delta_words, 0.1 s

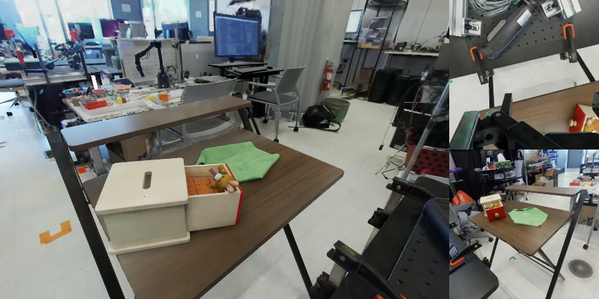R 276 2 265, 1 100 -9, -89 -4 -46, 89. Camera 366, 1 47 88, 100 -2 0

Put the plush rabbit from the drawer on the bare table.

R left 44 down 16 away 20 tipaway 2 tipright 3
